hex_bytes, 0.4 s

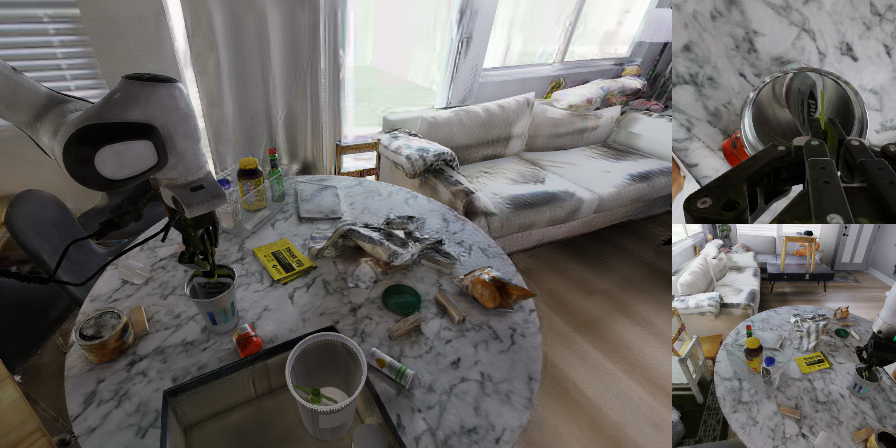R -242 436 464, 0 100 -1, 4 1 100, 9. Camera 576, 0 58 82, 100 0 0

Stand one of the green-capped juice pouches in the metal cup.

8037FB7FD800800800FFF
